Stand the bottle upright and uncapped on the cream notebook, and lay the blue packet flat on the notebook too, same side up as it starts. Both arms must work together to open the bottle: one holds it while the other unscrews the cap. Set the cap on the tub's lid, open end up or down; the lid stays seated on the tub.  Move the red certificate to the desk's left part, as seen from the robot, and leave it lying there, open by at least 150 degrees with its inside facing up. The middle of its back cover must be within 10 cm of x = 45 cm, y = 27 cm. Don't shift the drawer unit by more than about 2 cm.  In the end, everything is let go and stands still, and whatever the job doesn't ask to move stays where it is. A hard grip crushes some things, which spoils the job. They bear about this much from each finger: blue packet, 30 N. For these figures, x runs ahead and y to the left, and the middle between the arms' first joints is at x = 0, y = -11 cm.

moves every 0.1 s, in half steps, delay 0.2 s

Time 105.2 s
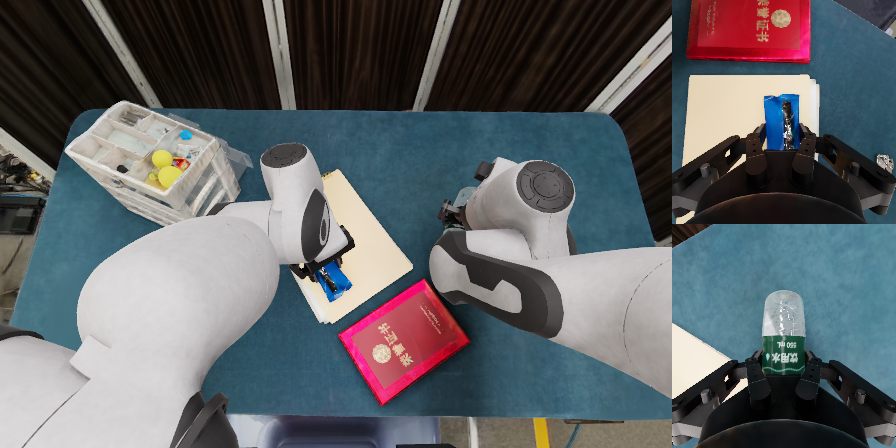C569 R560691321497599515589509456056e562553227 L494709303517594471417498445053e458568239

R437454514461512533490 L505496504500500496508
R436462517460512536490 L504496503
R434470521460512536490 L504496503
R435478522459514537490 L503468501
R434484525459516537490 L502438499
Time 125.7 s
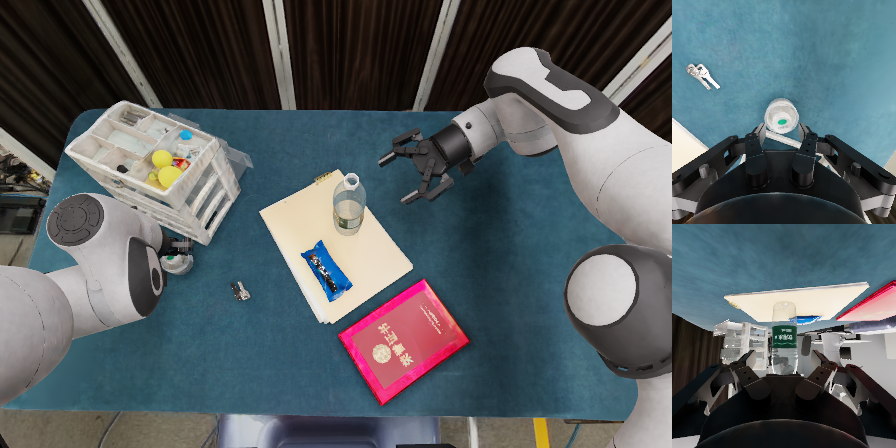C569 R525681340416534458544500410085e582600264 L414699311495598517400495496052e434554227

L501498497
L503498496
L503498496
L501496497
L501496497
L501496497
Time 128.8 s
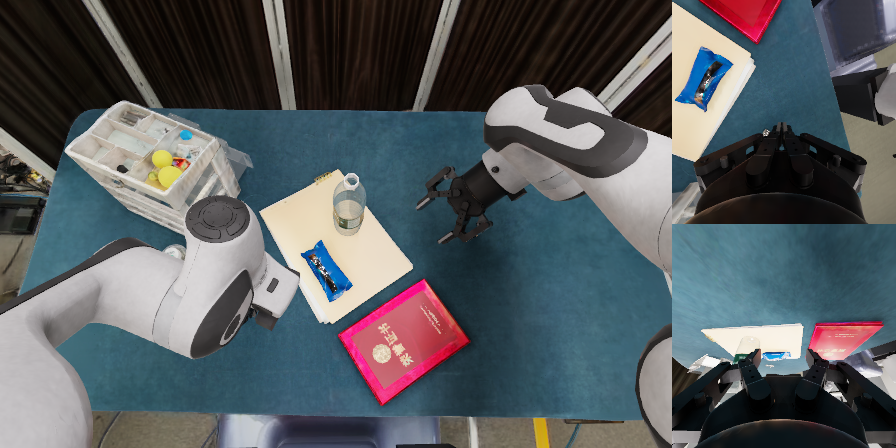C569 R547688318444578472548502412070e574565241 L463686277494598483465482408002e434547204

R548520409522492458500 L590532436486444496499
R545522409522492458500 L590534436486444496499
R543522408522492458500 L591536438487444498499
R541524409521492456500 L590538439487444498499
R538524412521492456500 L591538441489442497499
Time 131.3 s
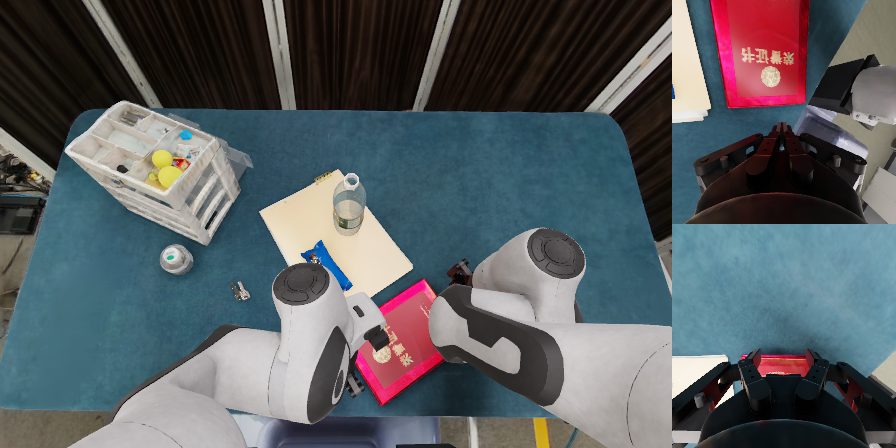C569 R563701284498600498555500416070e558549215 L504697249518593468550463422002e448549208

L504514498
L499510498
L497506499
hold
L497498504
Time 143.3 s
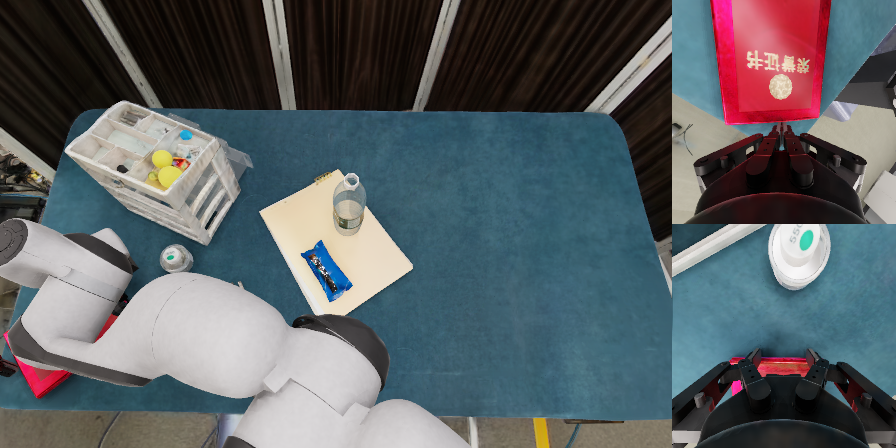C569 R388711291500600499566499425070e492613242 L341707253523593473564464432002e406565237

R519478535497494504500 L489484483
R518464533497494504500 L491470484
R516446530497494504500 L496454484
R515432524496494502500 L500438484
R517444518495494503500 L506444483
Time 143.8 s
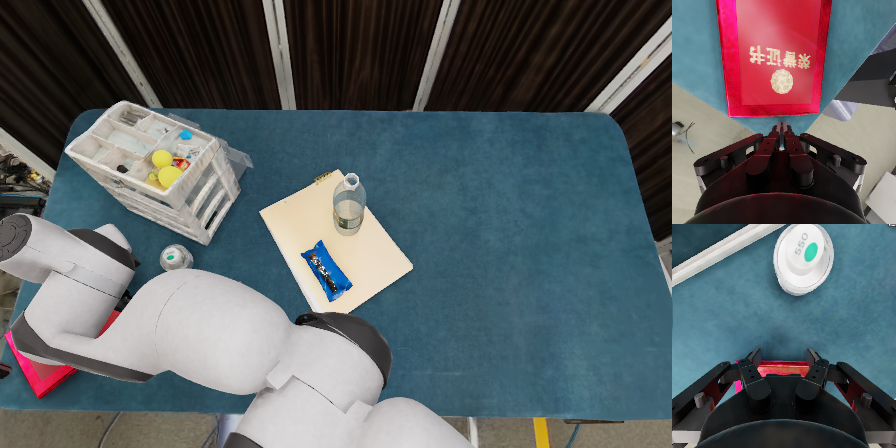C569 R389709293499600500566501425070e493612242 L338705253522594474565466432002e405564236

R520460512493494499500 L511456483497500495499
R524476507493494499500 L514470481497500495499
R526488506492494498500 L516482480495500496499
R524490507492494498500 L515486478495500496499
R524488510493496499500 L515488478495500496499
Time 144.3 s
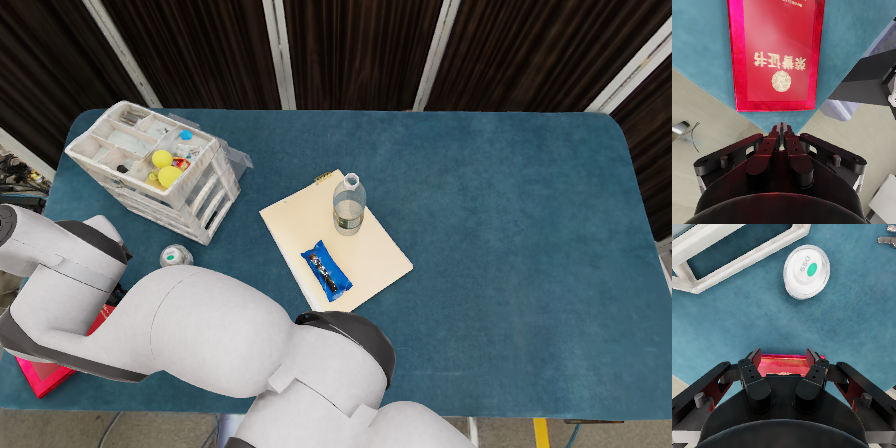C569 R388703294498600501567502425070e494609242 L337700254523594476565467431002e406562232

R521486509493496499500 L512488480
R516488507496496500500 L510490485
R507492501 L508494493
R502498495 L506496499
R498502492
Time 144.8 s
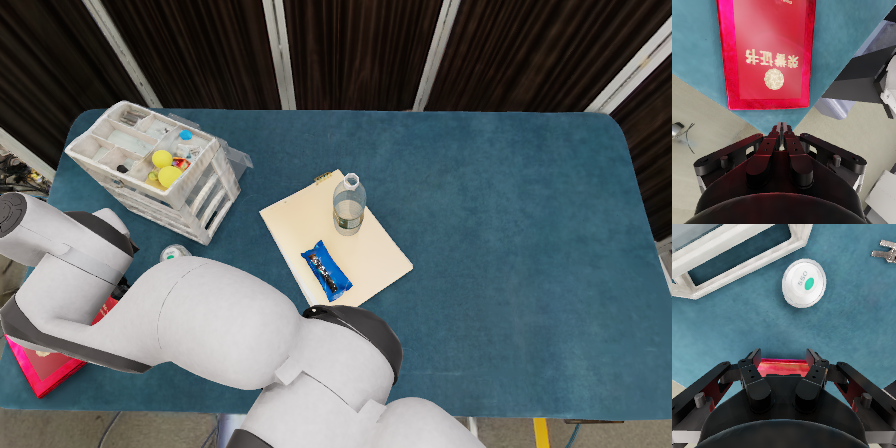C569 R391702296498600498568500427070e495608243 L339698251524593474564464431002e406561231

R497504495
R497504499
R497502504 L498504501
R497500506 L497504499
R497500506 L497504499
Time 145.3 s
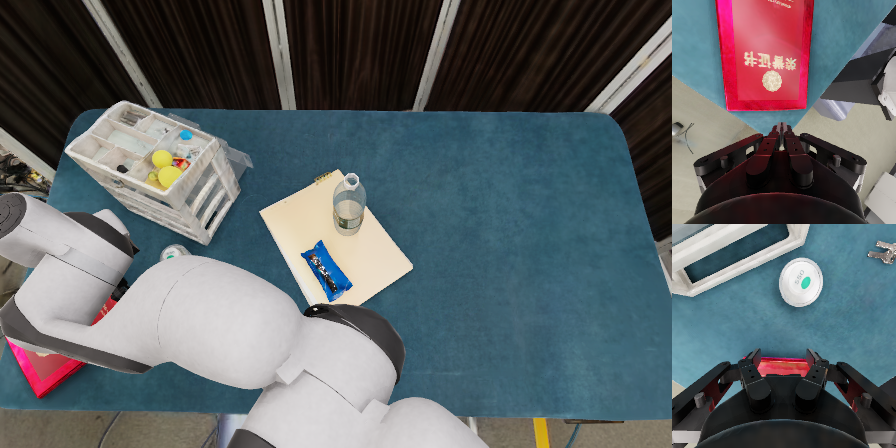C569 R391702295498600497569499428070e496607243 L340698251525593474564464432002e407561231

R497500506 L496502500
R497500506 L496502500
R497500506 L496502500
R497500506 L496502500
R498502496501512502505 L507506528497502499499
R499504489500524504505 L516508558
R500506479500532504500 L525510582496502497499
R506508469497536504500 L530512600494502497499
R512506464497538504500 L529516605494500497499
R515504464497540504500 L527520606495500496499
R517502465499540503500 L526522605496498493499
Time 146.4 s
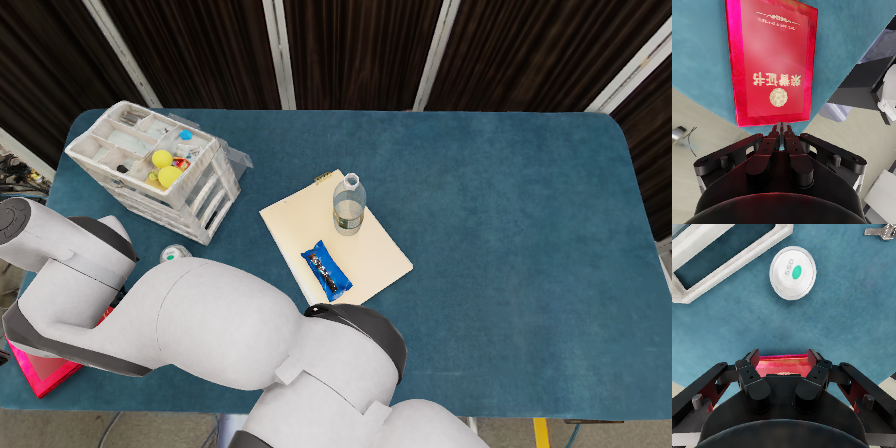C569 R390703293494600497556501417075e496605243 L344698262524593472563463431002e408562234

R519502464499540503500 L526522605496498493499
R521502463497538504500 L526522605496498493499
R520502462497538504500 L527522606496498493499
R520502462497540504500 L530522607496498493499
R520502462499540503500 L530524607496500493499
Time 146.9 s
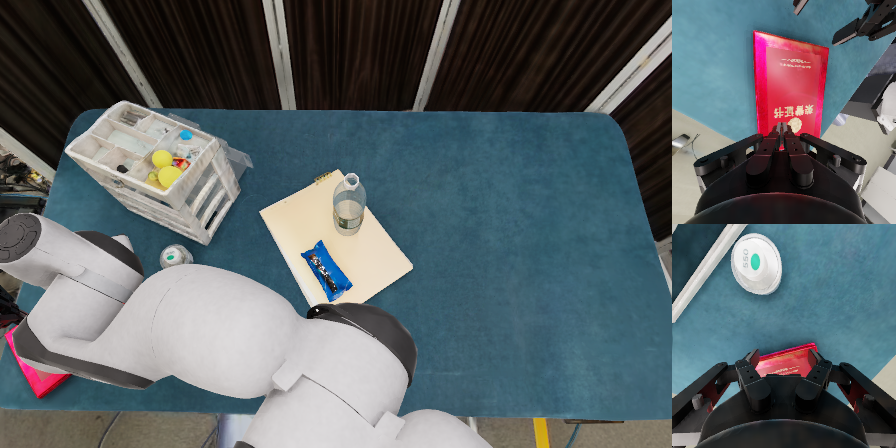C569 R390704288491600497536501407075e498599242 L350699279525592470561461432002e410567241

R519502460499542503500 L530526609496500493499
R518502458499542503500 L531528606498500492499
R516502459499538503500 L527528595498498492499
R515502462499534503500 L524538572498498492499
R516502466499532503500 L518546549499498494499
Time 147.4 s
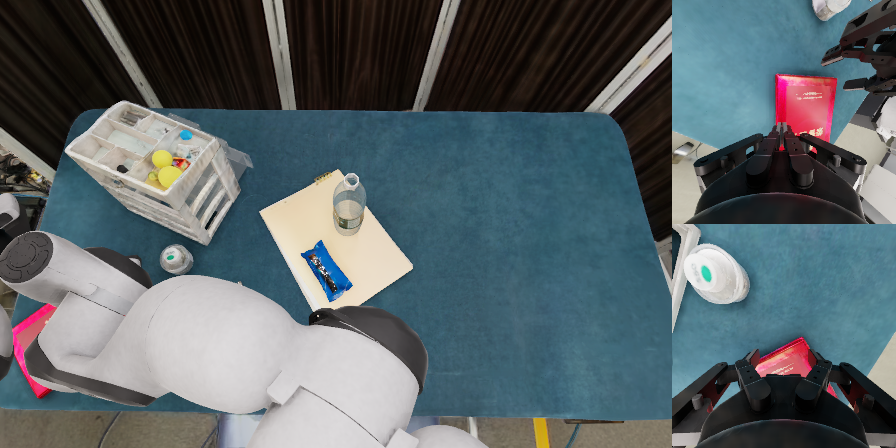C569 R392705283487599499513500401075e499594240 L356701296526591467560458432002e410574248

R513508474498524501500 L514548529499498494499
R513514482500514500500 L512546518501496493499
R508522486500508500500 L509538516502496495499
R506524490 L507528517503496494499
R503526489 L506522519504496495499
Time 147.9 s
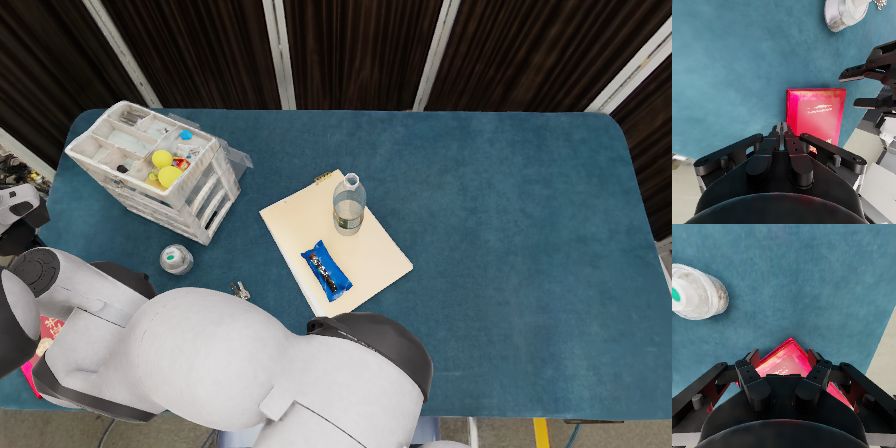C569 R393706280487599500501500400075e499591238 L358707299527590465560456433002e410579253

R499526489 L504520520504498495499
R497526490 L504522520504498495499
R494528489 L504526520504498495499
R495526491 L506526519506498494499
R493524492 L506524519506496494499e484514504
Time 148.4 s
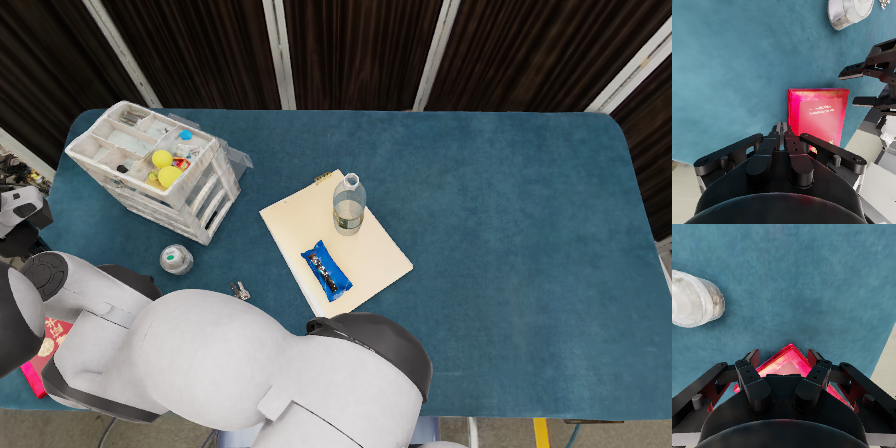C569 R394709279487599500500500400075e499592238 L358708299527590464560456433002e410581253

R493518492 L504520520506496494499
R492514490 L502518520507496496499
R492512490 L499516519505498497499
R492512490 L499516519505498497499
R493512492498502501473 L500514516505498497499
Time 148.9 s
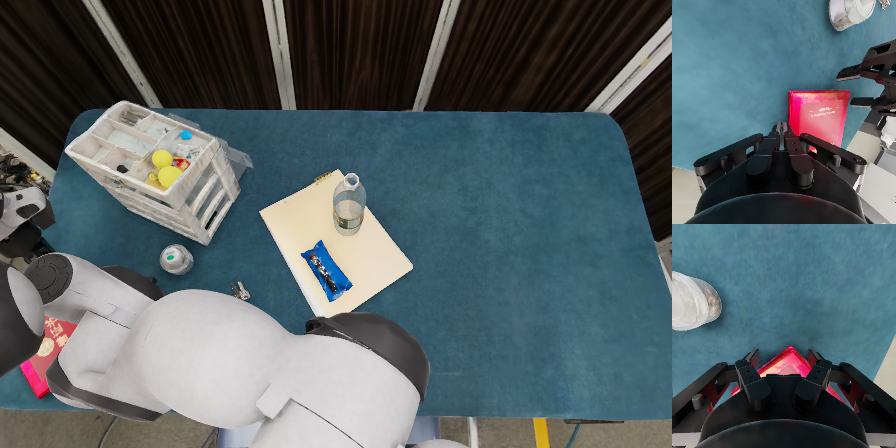C569 R394710279487599500500500400075e498592238 L358709300528589465559455433002e409581254

R495510496500502500473 L500512512
R497506499500502500476 L499510507
R498500501500500500486 L499510507
R500502500 L499510507
L499510507
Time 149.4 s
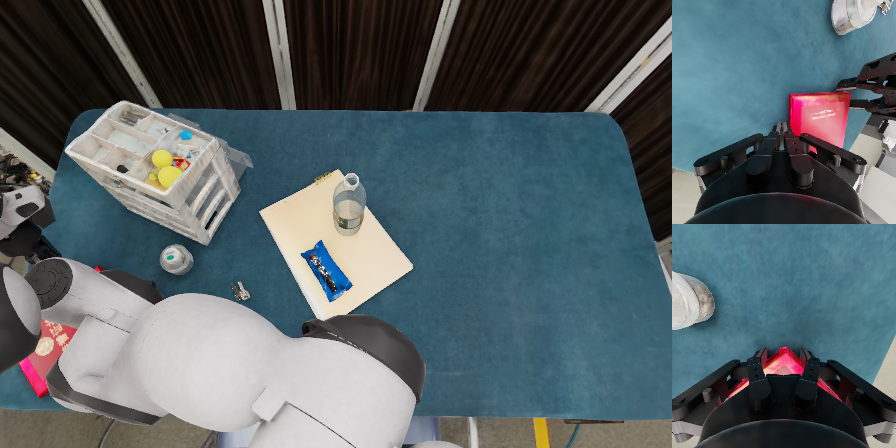C569 R393711278486599500499500400048e498593238 L358710301529589466560455433002e408582254

L499510507
L499510507
L499510507
L499510507
L499510507
L499510507
R500504500 L499510507
R500506500 L499510507
R500506500 L499510507
R500506500 L499510507
R500506500 L499510507
R500506500 L499510507
R500506500 L499510507
R500506500 L499510507
R500506500 L499510507
R500506500 L499510507
R500506500 L499510507
R500506500 L499510507
R500506500 L499510507
R500506500 L499510507
R500506500 L499510507
R500506500 L501504506
R500506500 L501498506
R500506500 L504498503
R500506500 L505498502
R500506500 L509498495
R500506500 L511496491
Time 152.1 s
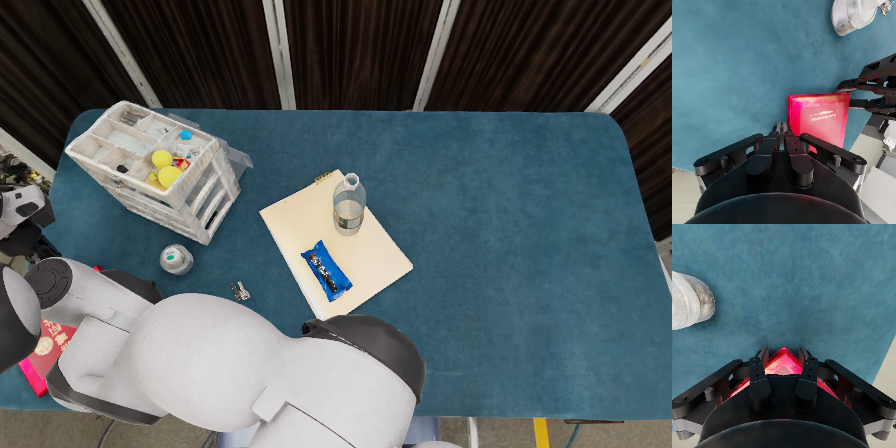C569 R393711278486599500499500400048e498593238 L358710301529590466560456433002e408582254

R500506500 L512496489
R500506500 L516494487
R500506500 L518492483
R500506500 L520492482
R500506500 L520492482
R500506500 L520492482
R500506500 L520492482
R500506500 L520492482
R500506500 L518492483
R500506500 L515492485
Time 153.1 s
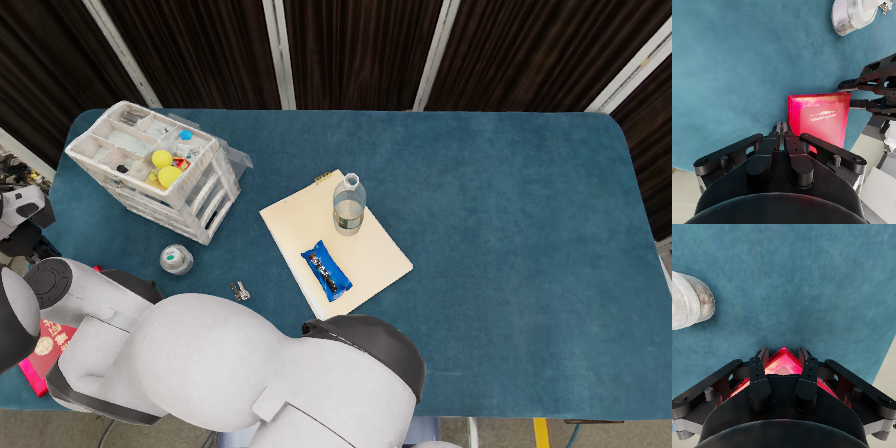C569 R393711278486599500499500400048e498593238 L359710301529590467560456433002e408581253

R500506500 L511492487
R500506500 L511494487
R500506500 L511496487
R500506500 L511500487
R500506500 L511502487
